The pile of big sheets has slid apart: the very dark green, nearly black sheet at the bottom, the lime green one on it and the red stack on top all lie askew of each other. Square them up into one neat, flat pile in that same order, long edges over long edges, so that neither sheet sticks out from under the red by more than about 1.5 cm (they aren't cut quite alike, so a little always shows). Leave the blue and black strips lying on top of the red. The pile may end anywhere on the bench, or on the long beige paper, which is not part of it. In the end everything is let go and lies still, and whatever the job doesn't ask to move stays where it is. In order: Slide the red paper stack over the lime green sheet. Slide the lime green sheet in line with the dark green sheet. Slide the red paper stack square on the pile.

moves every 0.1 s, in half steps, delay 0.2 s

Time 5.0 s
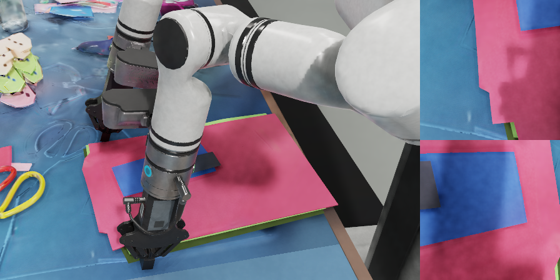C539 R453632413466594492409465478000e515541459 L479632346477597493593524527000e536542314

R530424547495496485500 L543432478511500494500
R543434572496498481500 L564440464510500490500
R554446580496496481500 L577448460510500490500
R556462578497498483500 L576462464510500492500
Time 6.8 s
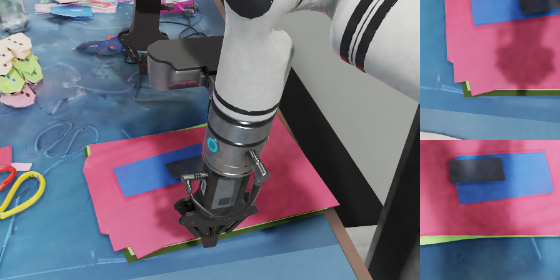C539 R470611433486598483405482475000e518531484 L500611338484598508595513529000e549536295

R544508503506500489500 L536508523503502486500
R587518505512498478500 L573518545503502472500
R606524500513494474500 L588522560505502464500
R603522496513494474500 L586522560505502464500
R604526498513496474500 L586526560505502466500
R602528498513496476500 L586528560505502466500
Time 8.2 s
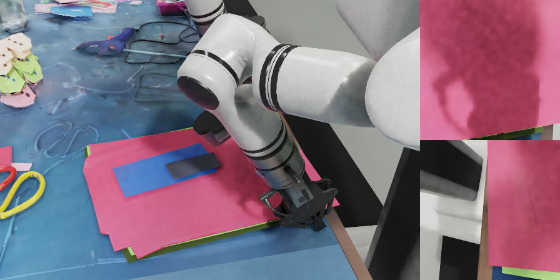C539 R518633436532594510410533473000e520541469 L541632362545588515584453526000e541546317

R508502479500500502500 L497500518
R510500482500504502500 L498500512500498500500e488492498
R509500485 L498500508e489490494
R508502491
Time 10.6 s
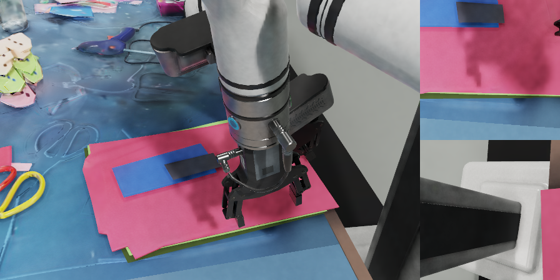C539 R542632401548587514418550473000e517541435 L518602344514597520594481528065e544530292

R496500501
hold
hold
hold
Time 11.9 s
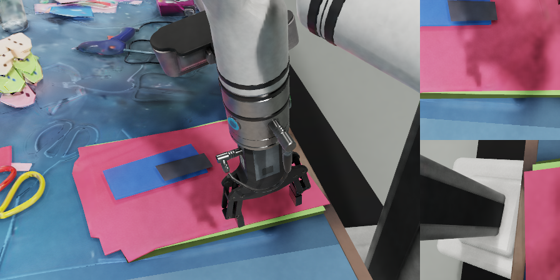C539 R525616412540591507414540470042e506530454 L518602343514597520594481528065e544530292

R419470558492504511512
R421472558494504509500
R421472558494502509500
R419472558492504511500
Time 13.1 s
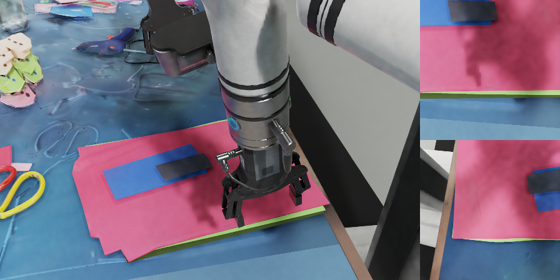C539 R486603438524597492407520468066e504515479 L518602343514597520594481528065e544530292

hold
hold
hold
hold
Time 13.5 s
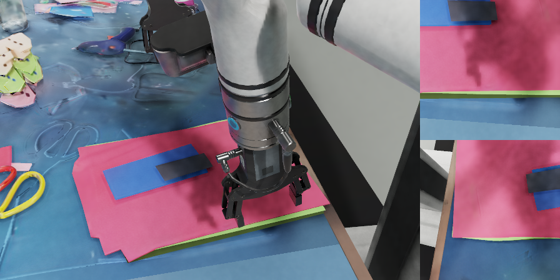C539 R486602439524597492407520468066e504514479 L518602343514597520594481528065e544530292

hold
hold
hold
hold
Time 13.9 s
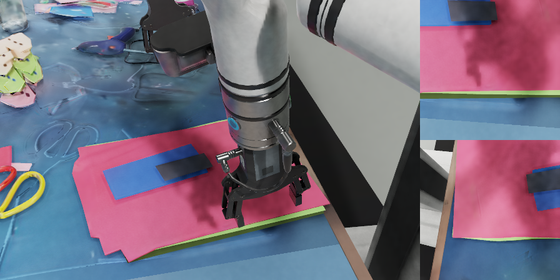C539 R486602439524597492407520468066e504514479 L518602343514597520594481528065e544530292

hold
hold
hold
hold
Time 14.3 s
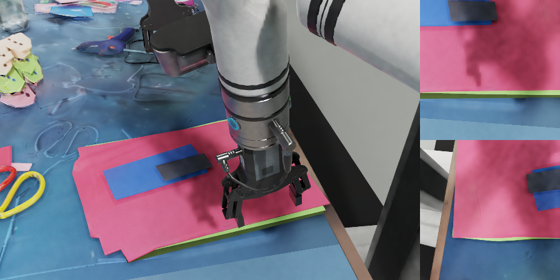C539 R486602439524597492407520468066e504514479 L518602343514597520594481528065e544530292

done
